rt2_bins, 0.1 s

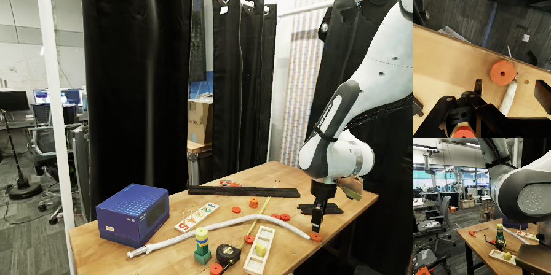R 334 -260 56, 0 1 -100, -19 98 1, 60. Camera 123 463 531, 69 -68 -25, -70 -71 -1

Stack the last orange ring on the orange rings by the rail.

0 128 128 127 128 128 130 70
